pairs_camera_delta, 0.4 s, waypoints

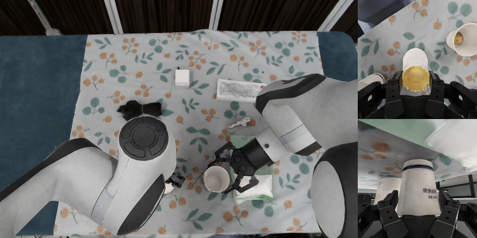R 112 171 765, -77 58 27, 50 81 -32, 66. L -49 140 682, 0 35 94, -86 -47 17, 42. Camera 837, 0 -36 -93

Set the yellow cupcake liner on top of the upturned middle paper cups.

R: position x=+0 y=+0 z=+0 rotation rx=+0.1 ry=+0.3 rz=+0.1 | L: position x=+3 y=-1 z=+2 rotation rx=-0.5 ry=+0.0 rz=-0.1 grip=-40
